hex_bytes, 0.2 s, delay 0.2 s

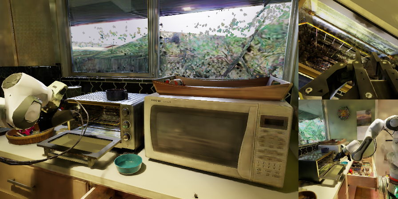R -337 248 855, 29 60 75, -93 38 5, 22. Camera 438, 0 19 98, 100 1 0

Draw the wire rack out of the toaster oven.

7977D487D80A7F18CACE9
